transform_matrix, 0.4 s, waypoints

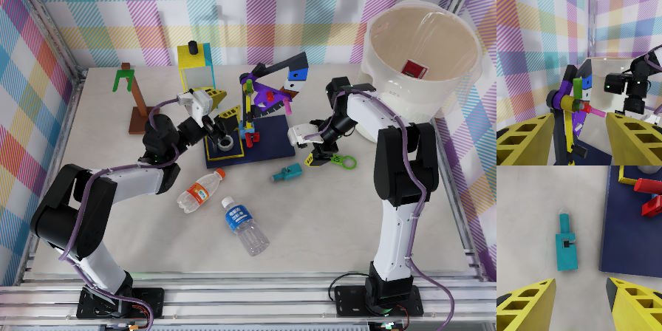R 379 -157 73, -7 52 -85, 96 27 9, 50. L 399 40 267, 62 -77 15, -78 -62 0, 50. Camera -166 -6 948, 50 1 -87, -1 -100 -1
right matrix: -0.280 0.958 -0.068 0.379 0.811 0.274 0.517 -0.157 0.514 0.090 -0.853 0.073; gripper: 0.050
left matrix: -0.092 -0.782 0.616 0.399 0.120 -0.623 -0.773 0.040 0.988 0.003 0.152 0.267; gripper: 0.050

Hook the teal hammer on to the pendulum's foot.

right matrix: -0.269 0.950 -0.159 0.365 0.823 0.312 0.475 -0.157 0.501 -0.003 -0.865 0.063; gripper: 0.049
left matrix: -0.093 -0.783 0.615 0.399 0.120 -0.622 -0.773 0.040 0.988 0.002 0.151 0.267; gripper: 0.051
